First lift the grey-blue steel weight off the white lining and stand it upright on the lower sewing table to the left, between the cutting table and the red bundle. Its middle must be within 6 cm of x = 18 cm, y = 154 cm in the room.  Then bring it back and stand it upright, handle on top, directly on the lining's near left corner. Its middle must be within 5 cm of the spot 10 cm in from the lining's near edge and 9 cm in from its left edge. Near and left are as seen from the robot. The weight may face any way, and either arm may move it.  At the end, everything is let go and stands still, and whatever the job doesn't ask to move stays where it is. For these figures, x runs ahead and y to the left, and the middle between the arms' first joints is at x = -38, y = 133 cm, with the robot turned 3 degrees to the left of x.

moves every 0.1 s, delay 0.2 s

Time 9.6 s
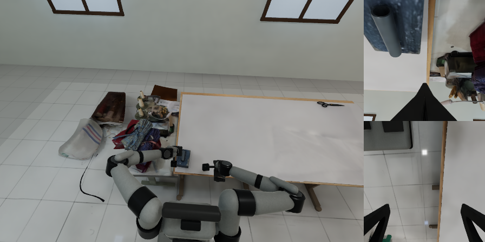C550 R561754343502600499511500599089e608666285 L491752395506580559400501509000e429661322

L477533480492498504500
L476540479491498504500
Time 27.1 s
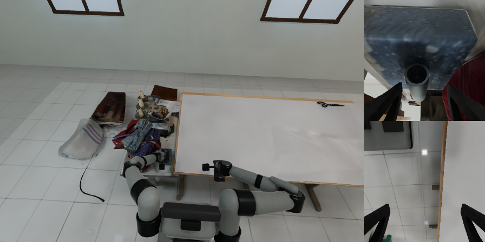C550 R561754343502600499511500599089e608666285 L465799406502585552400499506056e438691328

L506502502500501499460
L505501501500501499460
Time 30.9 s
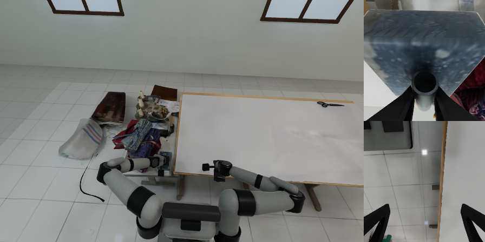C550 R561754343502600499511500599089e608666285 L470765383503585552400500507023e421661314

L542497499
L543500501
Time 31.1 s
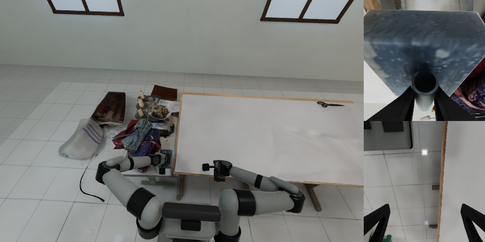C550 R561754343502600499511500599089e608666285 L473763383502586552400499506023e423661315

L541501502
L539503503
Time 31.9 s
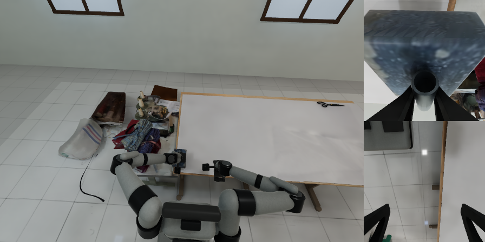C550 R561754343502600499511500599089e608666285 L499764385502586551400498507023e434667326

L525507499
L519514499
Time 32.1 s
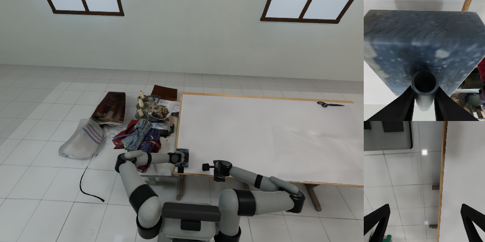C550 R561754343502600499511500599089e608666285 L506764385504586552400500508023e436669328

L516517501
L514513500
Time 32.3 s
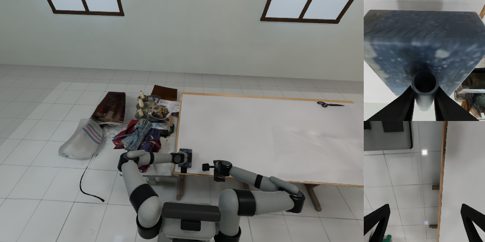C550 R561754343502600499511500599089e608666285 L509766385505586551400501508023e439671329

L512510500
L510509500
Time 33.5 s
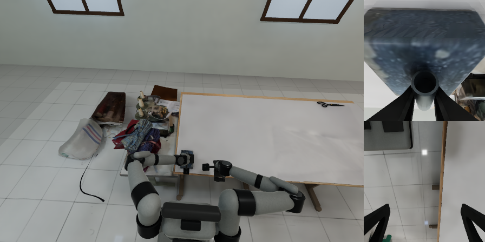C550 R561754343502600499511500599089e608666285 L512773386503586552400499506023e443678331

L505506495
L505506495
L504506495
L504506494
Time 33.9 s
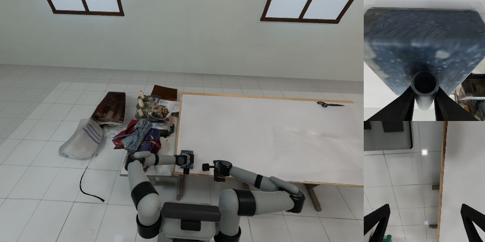C550 R561754343502600499511500599089e608666285 L512773387503585552400499507023e443678331

L504505494
L503505494
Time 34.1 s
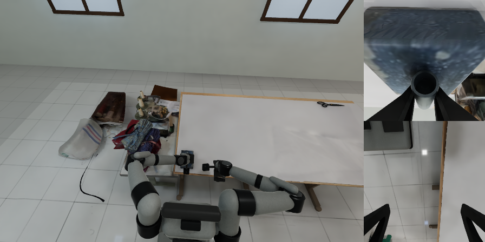C550 R561754343502600499511500599089e608666285 L512774387503585552400499507023e443678332

L502504495
L501504495
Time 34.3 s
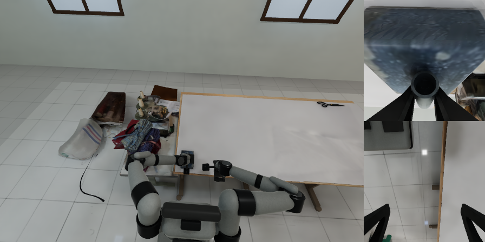C550 R561754343502600499511500599089e608666285 L513774387503585552400500507023e443679332

L501504495
L501504495
L501504495
L501503496
L501503496
L501503496
L501503496
L501502497
L501502497
L501502497
L501502498
L501501498
L501501498
L501501498
L500501498
L500501498
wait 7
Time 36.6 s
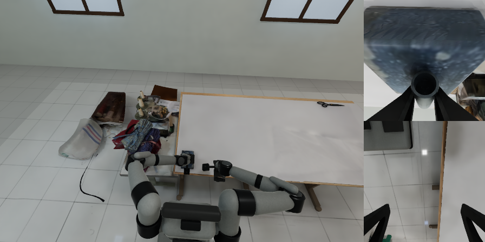C550 R561754343502600499511500599089e608666285 L513774386504585552400500507023e443679332

hold
L499500500500500500536
L499500501500500500536
L498500501500499501532
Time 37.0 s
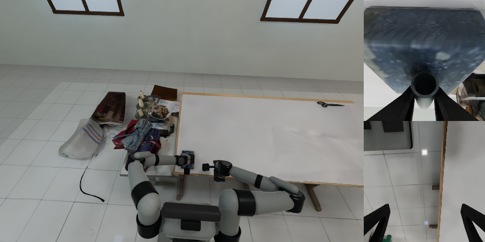C550 R561754343502600499511500599089e608666285 L514774386504585552400501508026e443679332

L489502505501497503512
L486502507501497503500
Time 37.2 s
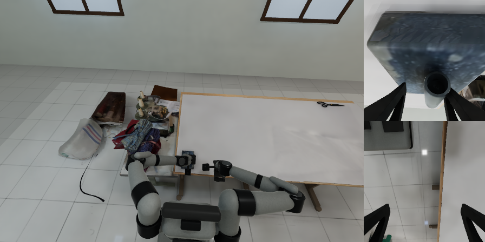C550 R561754343502600499511500599089e608666285 L517773384508585551401503510055e444679332

L490501505501498502500
L491501505
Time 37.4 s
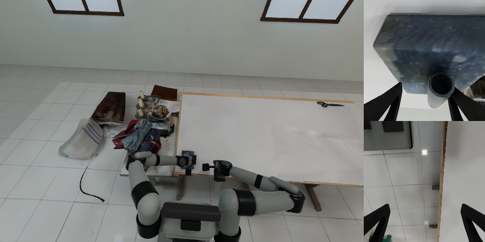C550 R561754343502600499511500599089e608666285 L517773384507585551401502510056e444679332

L494489496
L497477488
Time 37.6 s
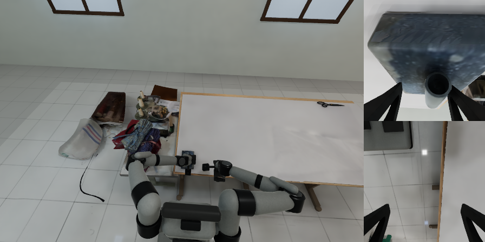C550 R561754343502600499511500599089e608666285 L515773385506585552400501509056e443679332

L500466485
L499463488
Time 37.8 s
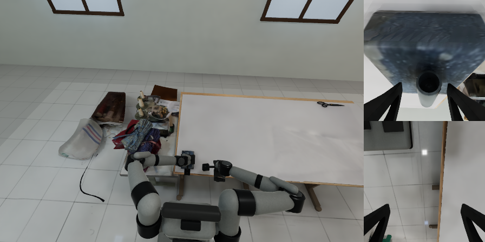C550 R561754343502600499511500599089e608666285 L514770383505586552400500508056e442676331

L497462492
L497461495
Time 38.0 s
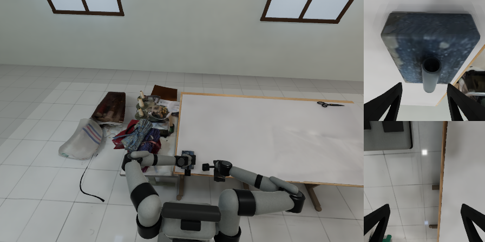C550 R561754343502600499511500599089e608666285 L515763380505585552400501509056e439672329

L499474499
L500488502
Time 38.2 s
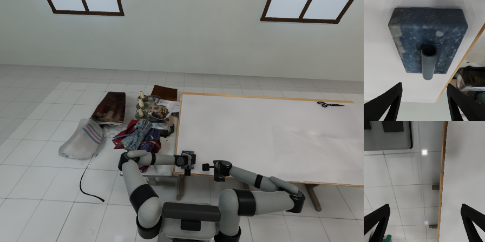C550 R561754343502600499511500599089e608666285 L513757378505586551400500508056e438667328

hold
hold
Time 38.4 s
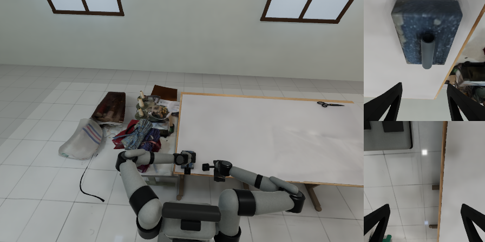C550 R561754343502600499511500599089e608666285 L514753379505585553400501508056e437665327

hold
hold
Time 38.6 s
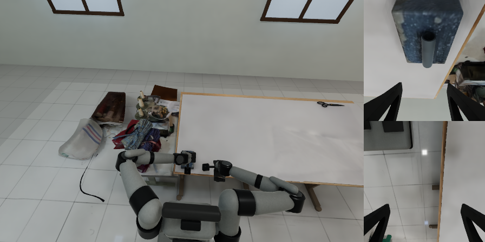C550 R561754343502600499511500599089e608666285 L514753379505585553400501508056e437665327

hold
hold
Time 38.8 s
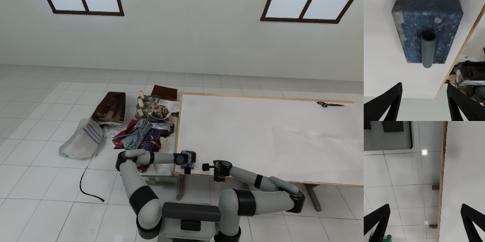C550 R561754343502600499511500599089e608666285 L514753379505585553400501508056e437665327

hold
hold
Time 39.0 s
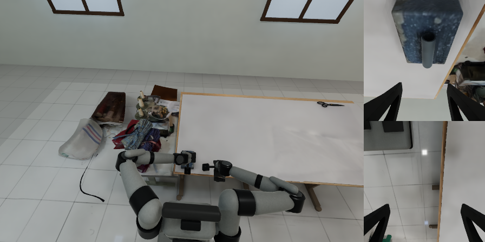C550 R561754343502600499511500599089e608666285 L514753379505585553400501508056e437665327

hold
hold
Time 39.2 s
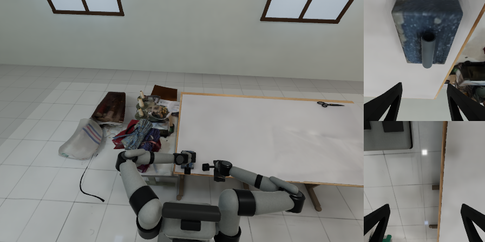C550 R561754343502600499511500599089e608666285 L514753379505585553400501508056e437665327

hold
hold
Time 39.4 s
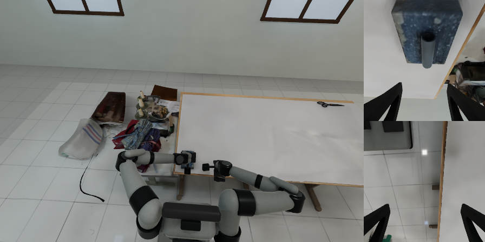C550 R561754343502600499511500599089e608666285 L514753379505585553400501508056e437665327

hold
hold
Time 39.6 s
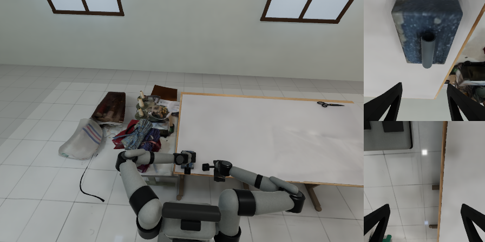C550 R561754343502600499511500599089e608666285 L514753379505585553400501508056e437665327

done
